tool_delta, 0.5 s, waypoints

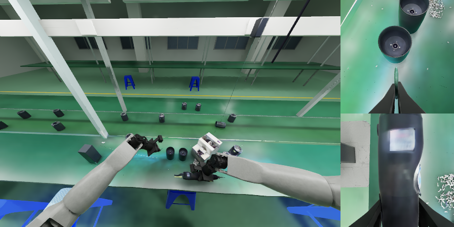R 185 712 239, -35 93 -2, 2 2 100, 41. L -84 638 382, 57 80 20, 34 -1 -94, 4. Base. Camera 789, 0 62 79, 100 0 0

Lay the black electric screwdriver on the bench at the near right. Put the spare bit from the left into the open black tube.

R364495460498503503479 L591528582500500500496 B499500500
